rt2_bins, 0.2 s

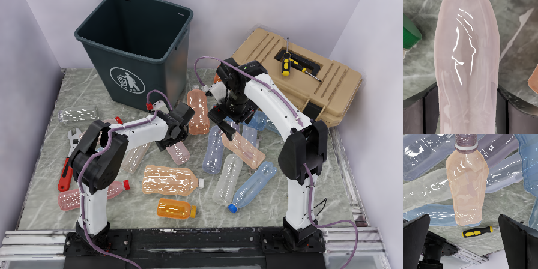R 331 -136 162, 7 8 -99, 74 -67 -1, 87. L 363 96 31, 52 21 -83, 52 -85 11, 59. Camera -175 14 957, 52 -3 -85, -2 -100 3

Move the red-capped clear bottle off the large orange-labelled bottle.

0 128 128 123 128 127 128 1 128 128 128 129 129 127 202
